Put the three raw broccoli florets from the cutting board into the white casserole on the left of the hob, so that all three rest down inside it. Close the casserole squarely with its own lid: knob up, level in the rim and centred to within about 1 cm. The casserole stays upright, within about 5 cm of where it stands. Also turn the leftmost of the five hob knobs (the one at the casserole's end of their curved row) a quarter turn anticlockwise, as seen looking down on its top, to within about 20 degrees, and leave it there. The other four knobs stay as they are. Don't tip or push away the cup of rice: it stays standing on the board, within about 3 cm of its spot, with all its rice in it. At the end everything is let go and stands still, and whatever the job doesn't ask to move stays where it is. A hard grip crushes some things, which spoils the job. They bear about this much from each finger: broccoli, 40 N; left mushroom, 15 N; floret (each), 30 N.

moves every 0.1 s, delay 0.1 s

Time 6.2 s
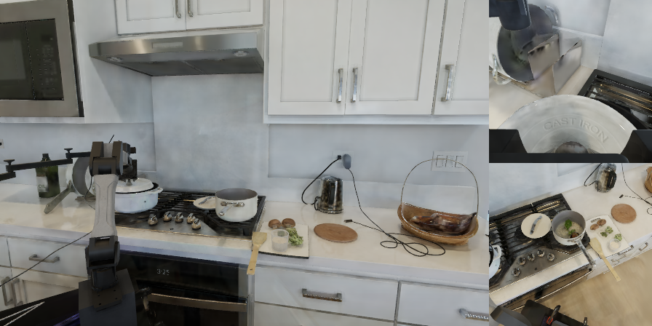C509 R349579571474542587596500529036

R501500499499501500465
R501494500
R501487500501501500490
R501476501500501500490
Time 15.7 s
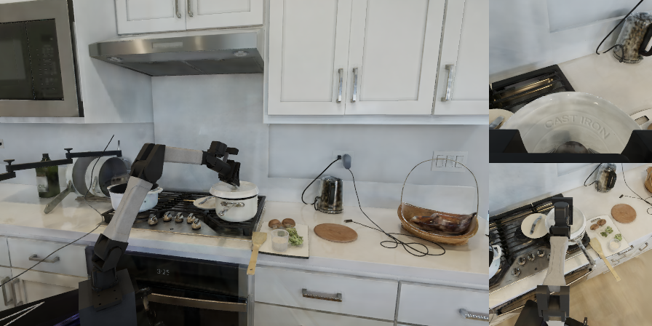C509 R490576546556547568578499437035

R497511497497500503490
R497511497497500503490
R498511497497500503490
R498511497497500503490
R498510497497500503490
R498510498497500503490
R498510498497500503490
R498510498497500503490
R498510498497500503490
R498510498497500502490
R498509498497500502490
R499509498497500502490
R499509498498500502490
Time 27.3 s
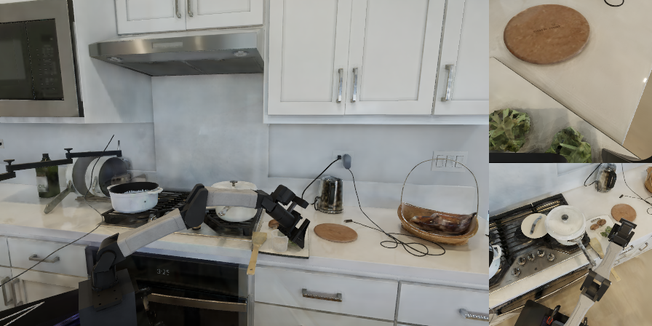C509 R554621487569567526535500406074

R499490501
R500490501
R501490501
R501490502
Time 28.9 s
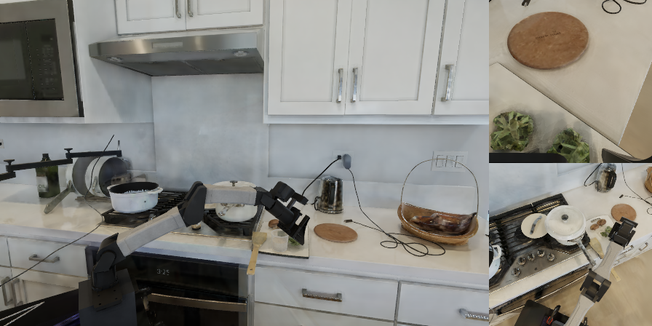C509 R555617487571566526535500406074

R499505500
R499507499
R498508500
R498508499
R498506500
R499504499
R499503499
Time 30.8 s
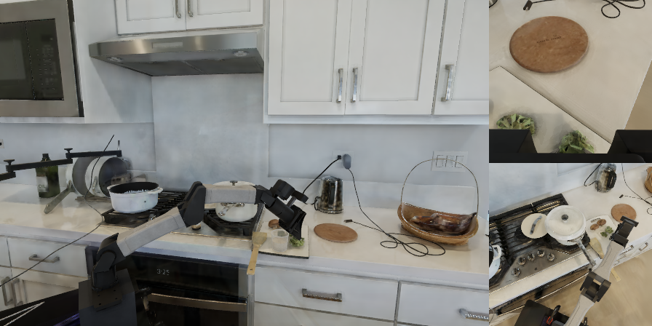C509 R555615487571565527535500406032

R499504499500500501490
R499503499500500501490
R498505500500500502491
R497505501500500502490
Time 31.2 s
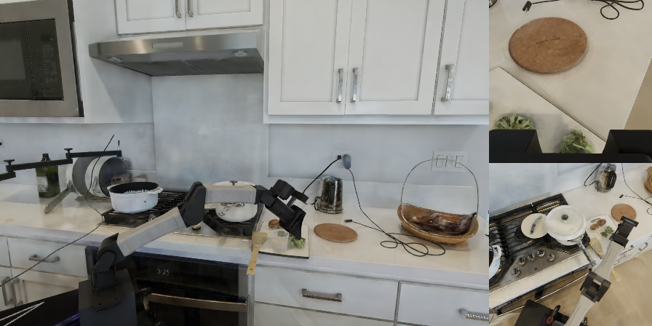C509 R555615486572565526535499406016

R497505501500500502492
R497507500500500502493
R497507499500500502495
R497507500500500502495
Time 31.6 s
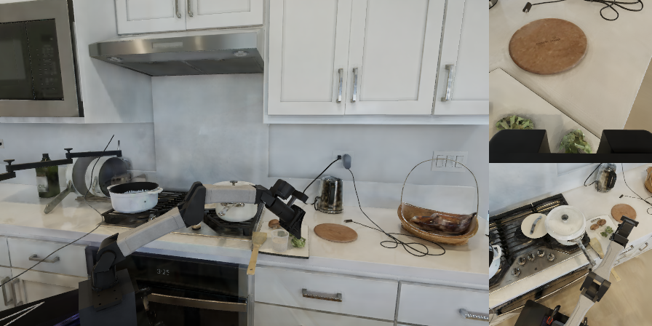C509 R555615487572565526535499406013

R497503500500499501505
R497500500
R497489500501499500500
R496478500501499498500
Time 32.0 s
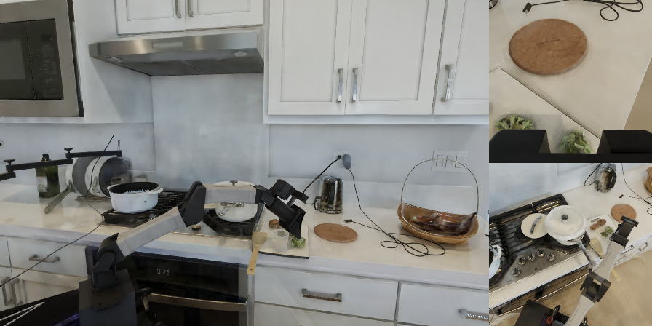C509 R555615487572564526535499406013

R495463500502499496500
R494449499503499494500
R495443499503500493500
R498438500504500491500
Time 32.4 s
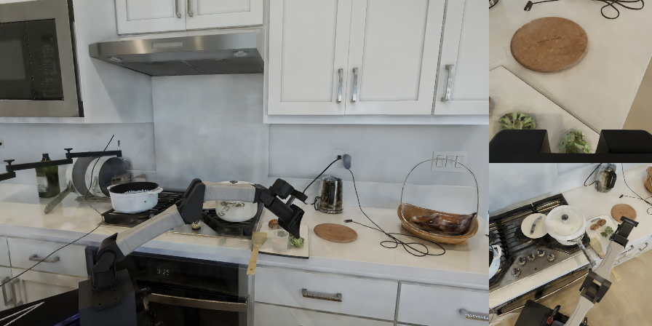C509 R553613486570566526536499407011

R502440501504500490505
R504444501504500489500
R505447501504500490500
R506449502504500490500
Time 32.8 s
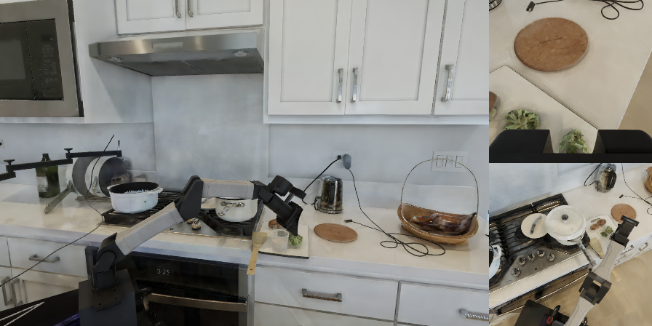C509 R552612486570567527536500407010

R507447502504500489500
R508446502504501488500
R509447502504501488500
R508453502504501489500
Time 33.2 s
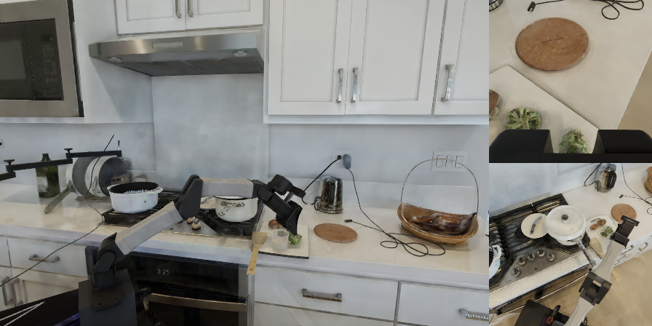C509 R552607486571565528536500407010

R508468501503501492500
R506487501501501496500
R503505500
R500516499
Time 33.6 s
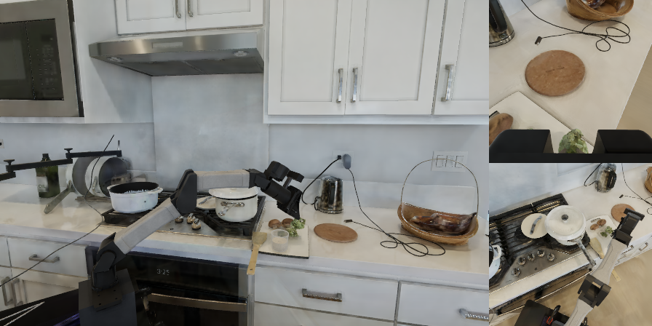C509 R554593487578555530536500407010

R499522499498500504500
R499522499498500504500
R498521499498500504500
R498521499498500504500
R498519499498500504500
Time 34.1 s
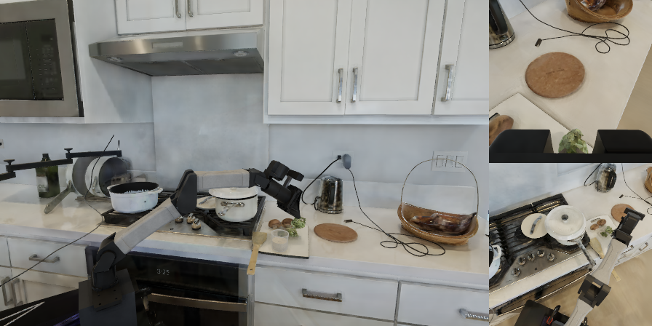C509 R554595487577557530536500407010

R499513499
R499505500
R499497500
R499493500
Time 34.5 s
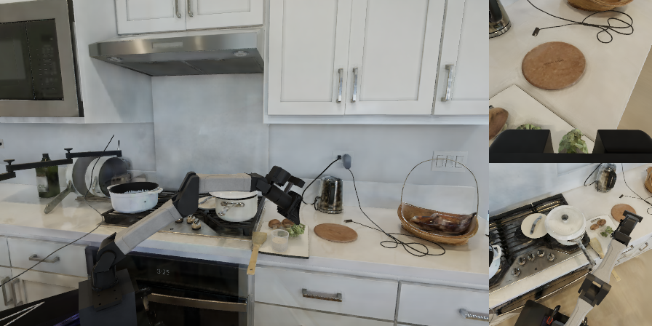C509 R554600487575559529536500407010

R500493500
R500492500
R501492500
R501494500
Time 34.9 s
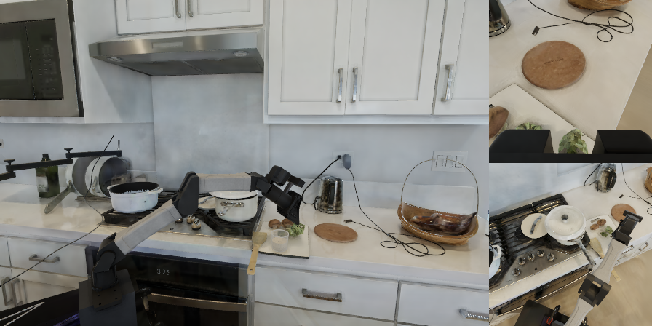C509 R554599486575559529536500407010

R500497500
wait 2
R495493500
R490486501
R478471499500500502505
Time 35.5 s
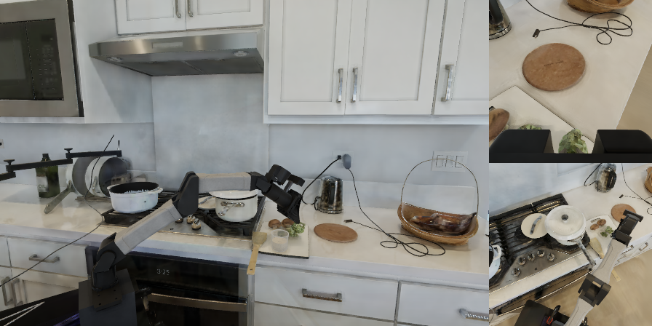C509 R553600486575560528536500407010

R469451497500500501500
R457429496500499501500
R448416496500498500500
R441420495500497502500
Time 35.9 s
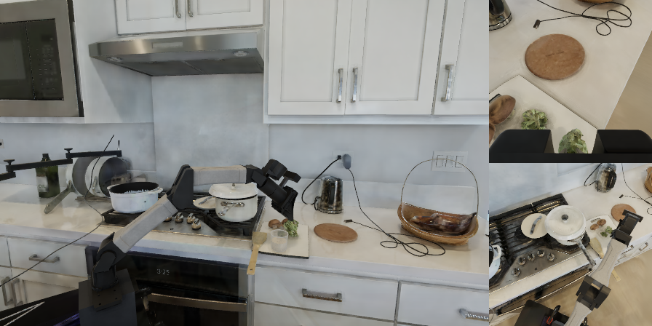C509 R544588484572564527536499407009

R435433493499497504500
R435455505498494506500
R437473517497492508500
R441487539498488507500
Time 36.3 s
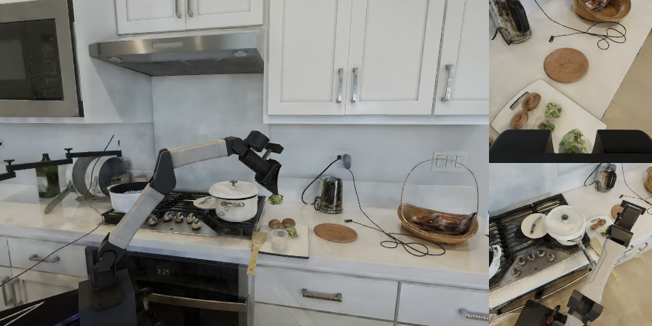C509 R527566485571563531541499409009

R442494554498485505500
R442492560499484503500
R442487559500483501500
R442482554502484499500
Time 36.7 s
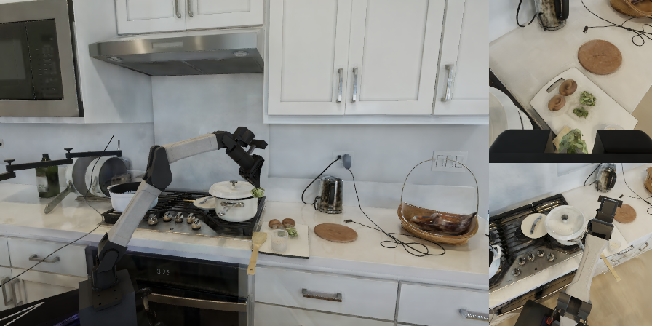C509 R509567506561568541557499418009

R442478550503485498500
R440479547503485498500
R440482548503484498500
R437490547501484500500
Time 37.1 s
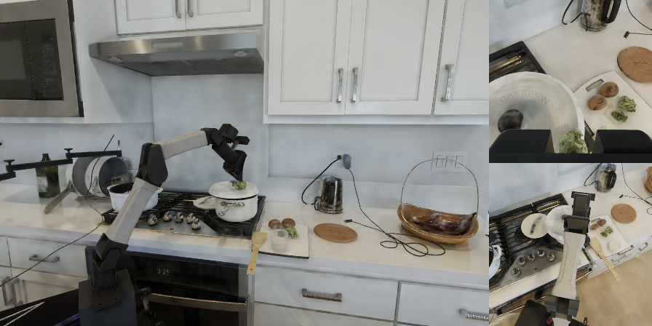C509 R491564523553567552571499429009

R437495546500484501500
R435498542500484501500
R434498540500484501500
R433499538500484501500
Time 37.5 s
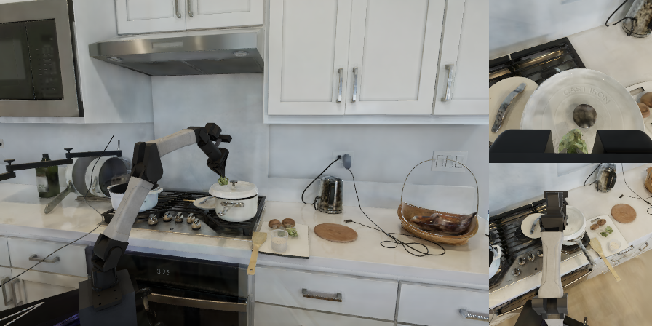C509 R470564539542568561583499444009

R431501535500484501500
R429503531499484501500
R428504528499484502500
R427506524498484502500
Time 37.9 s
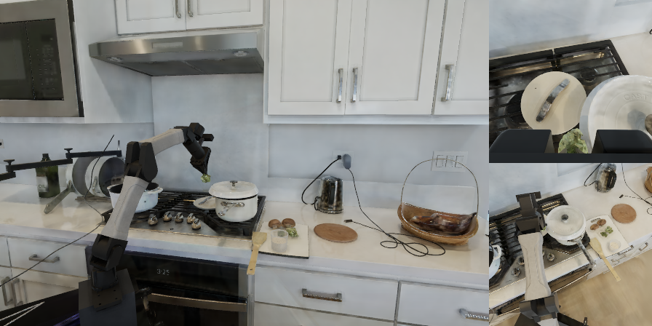C509 R446564551529568567592499461009

R426507521498484502500
R425508517497484502500
R424510515497484502500
R423511511496484501500
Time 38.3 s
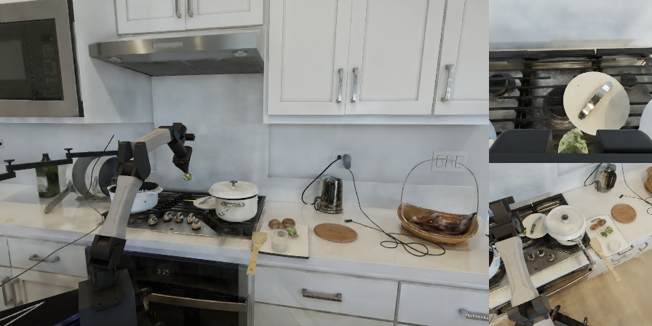C509 R421565558516569571598499479009

R423512509496484501500
R423516506496484501500
R425519505495485501500
R428525505494485501500
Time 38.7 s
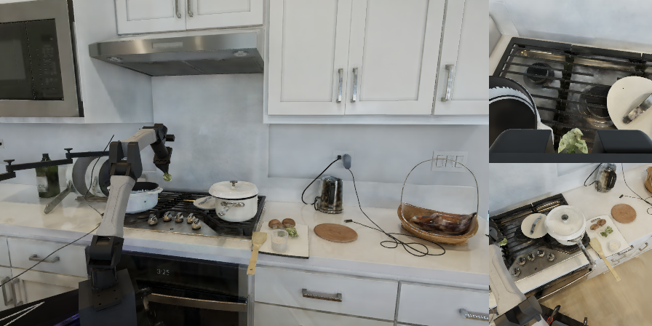C509 R395566561502570571600499498009

R430532506493486500500
R431537505492486500500
R432538503493486500500
R442539502493489500500
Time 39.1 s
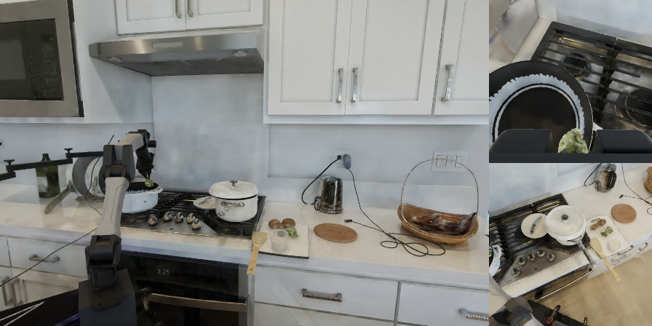C509 R372577562491576565599499515009

R451541503493491499500
R469546507493494499500
R483552510492497499500
R493548508492499499500
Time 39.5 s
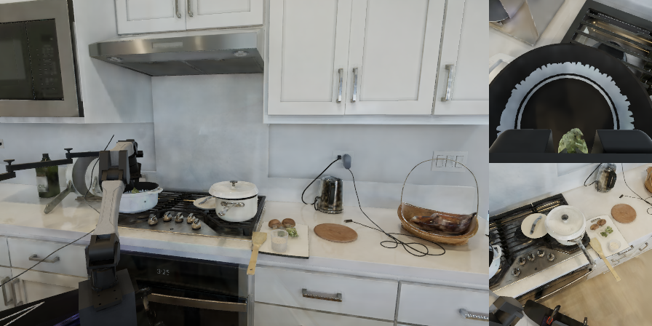C509 R358592562487582556597499525009

R497542508494500499500
R498526506496500500500
R498513505
R498504505501500501531
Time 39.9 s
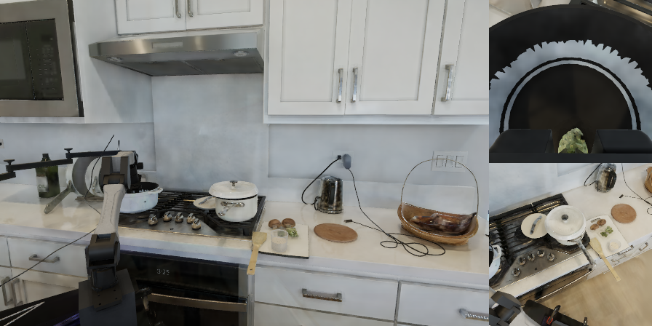C509 R358603562488586550597499525009

R498501503501500501531
R498501503501500501521
R499501503
R499501503
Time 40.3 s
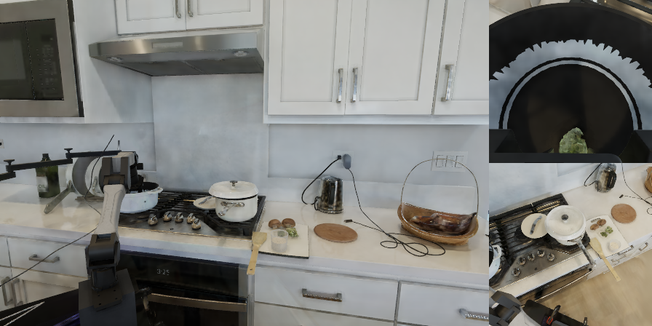C509 R358603562488586550597499525039

R499501503
R499501503
R499501503
R499502502
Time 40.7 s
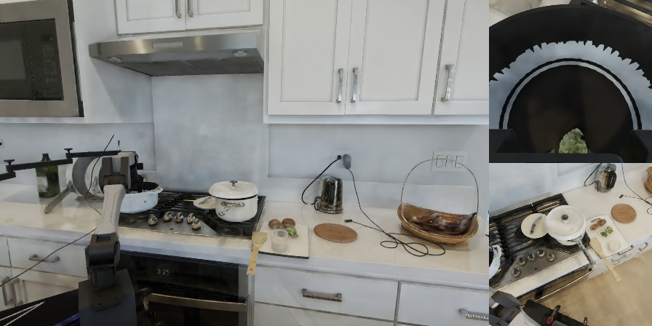C509 R358603563488585551597499525039

R500502502
R500503501
R500503500
R500503500
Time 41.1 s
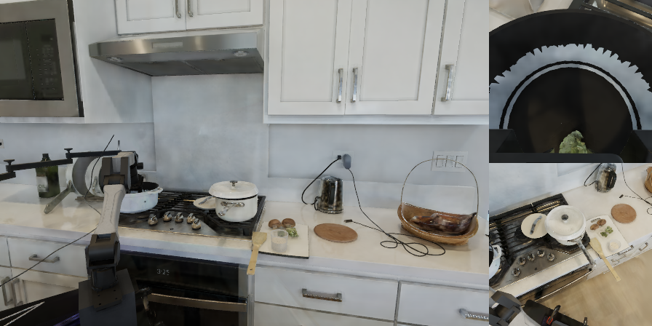C509 R358603563488585552597499525039

R500502500
hold
hold
R500498500
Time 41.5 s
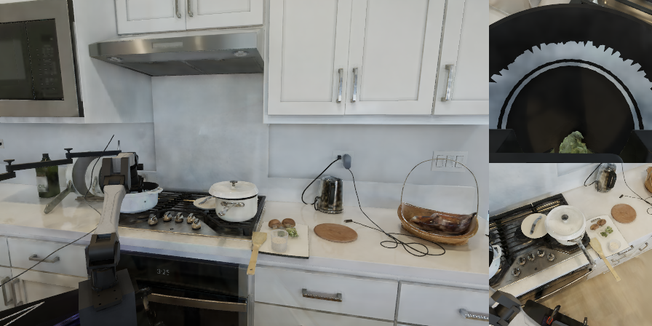C509 R358604563488585551597499525039

R500497500
R500497499
R500497500
R501498499
R501488498502500501500
R501481497503500501500
R503461494506500502500
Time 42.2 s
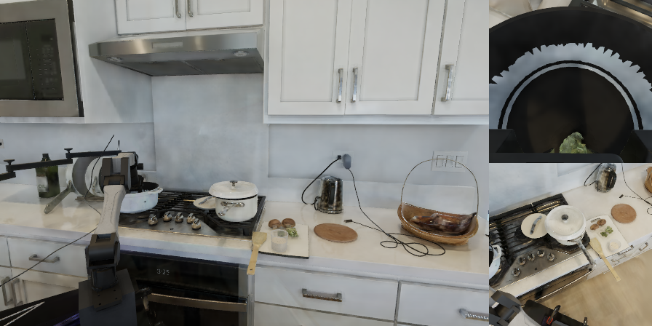C509 R357604564488585551597499524039

R505442492509501502500
R518427490512503503534
R530421489513505503534
R551429490512510502522
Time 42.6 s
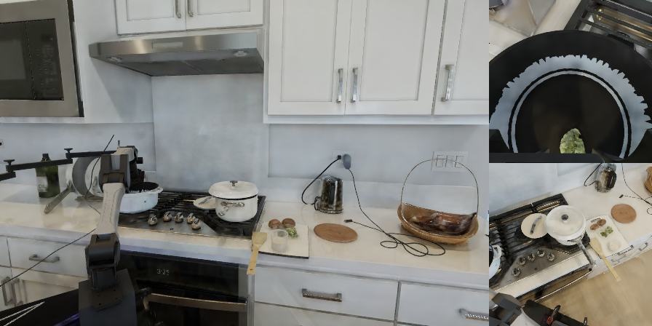C509 R360589563487580559597499523073

R565443493509513502500
R574460492506515501500
R575470490504515500500
R576478487503515500500
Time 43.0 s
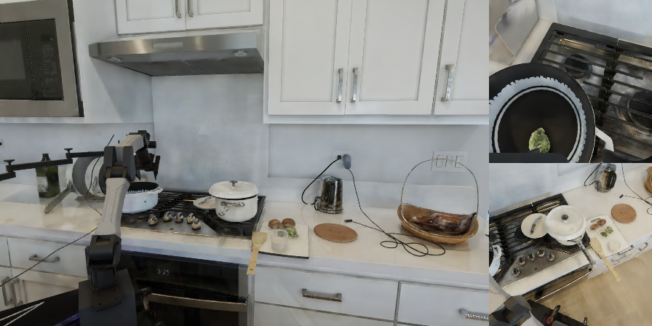C509 R383574563496574567600499506074

R575478486503515500500
R579481485503516500500
R581484485503517499500
R582487481502517499500
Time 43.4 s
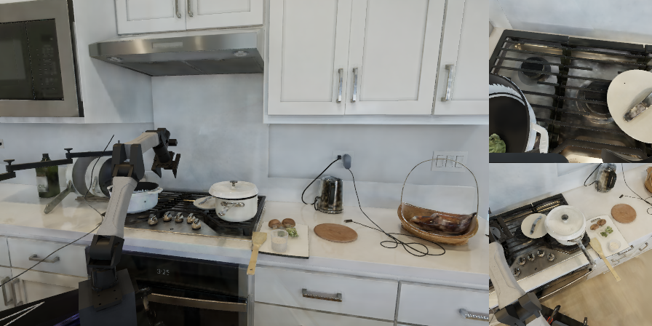C509 R411572561510573567599499487074

R581488477502517499500
R580488472502517499500
R578488469502517499500
R576488464502517499500
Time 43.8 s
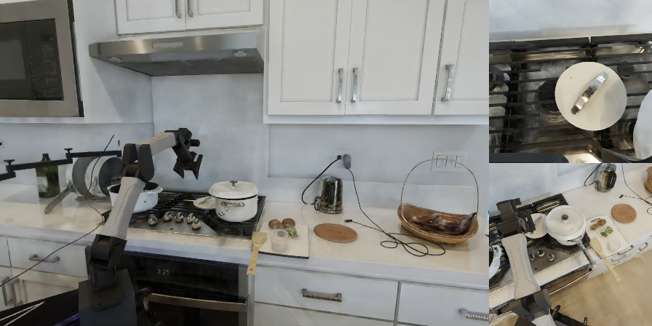C509 R440572554524573564594499466074

R574488461502517499500
R571488456502517499500
R570488453502517499500
R566488449502517498500
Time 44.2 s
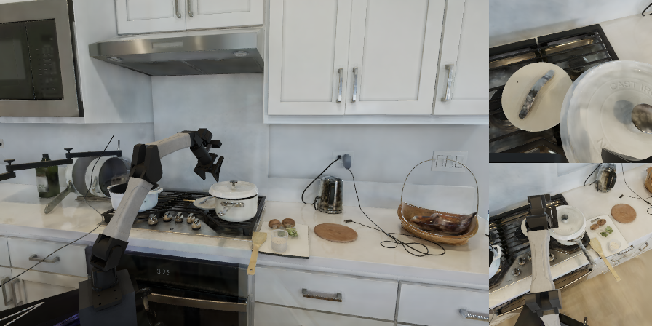C509 R466572542537573557584499446074

R564487446502517498500
R561490444502517498500
R559491444502517498500
R558499444501517499500
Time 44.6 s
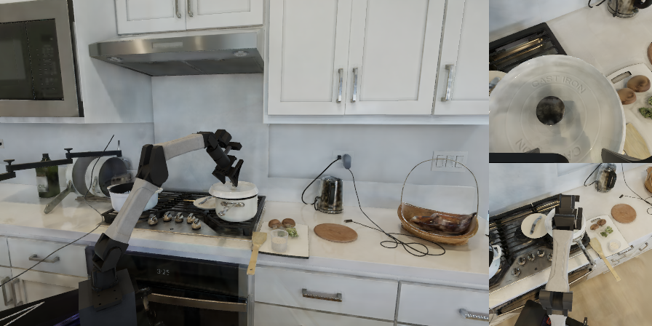C509 R490572524548573548571499430074

R558505446500516499500
R557516448499517500500
R557527450499517502500
R551541459498519504500
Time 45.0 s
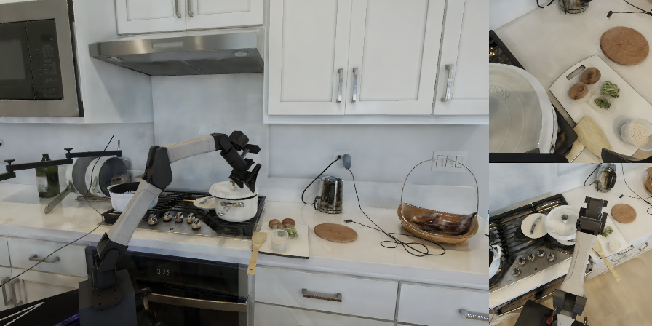C509 R509575505556574538556500417074

R545549465497522505500
R532545479498521503500
R523537489498519502500
R513519498500512499500
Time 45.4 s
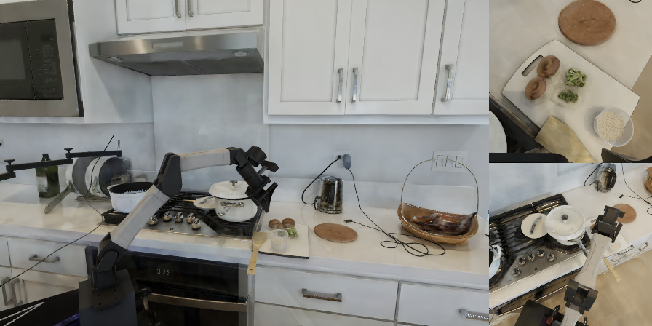C509 R520591494557579522537500407074

R508509501500507498500
R505501502500504498500
R503500502
R502501502
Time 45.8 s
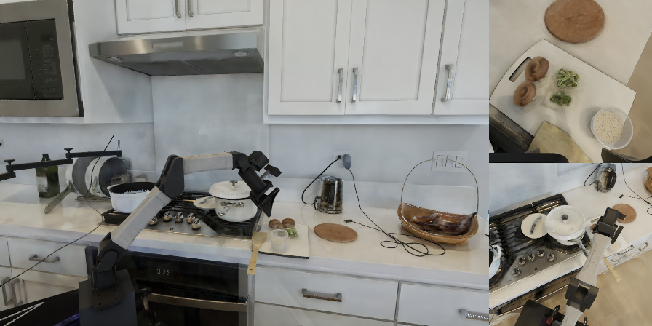C509 R522592494559579519532500405074

R500502502
R500503502
R500503503
R500503503
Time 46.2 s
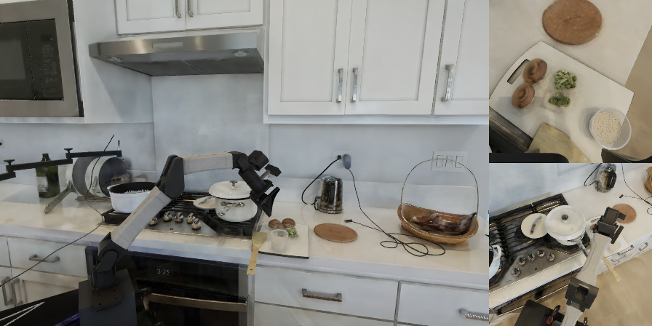C509 R523592494559578518531499405074

R500502502
hold
hold
R501498500
